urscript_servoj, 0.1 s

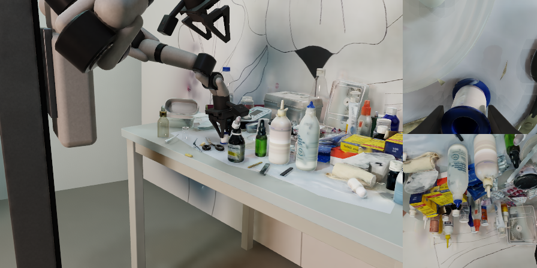R joints 51 82 115 -136 24 -66 -92, 281 -253 369, 57 1 -82, 2 100 3, 89. L joints -43 17 -63 -85 -13 64 -51, 482 30 36, 12 -4 -99, -97 -20 -11, 29. Camera -205 -1116 401, 45 85 -27, 89 -46 1
servoj([0.8824, 1.4234, 2.0075, -2.3701, 0.4273, -1.1546, -1.6045]) # right
rq_move(2) # right
servoj([-0.7477, 0.2895, -1.1010, -1.4920, -0.2249, 1.1141, -0.8903]) # left
rq_move(174) # left

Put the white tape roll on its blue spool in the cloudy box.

servoj([-0.8028, 0.3752, -1.1212, -1.5821, -0.2026, 1.0871, -0.9316]) # left
rq_move(191) # left
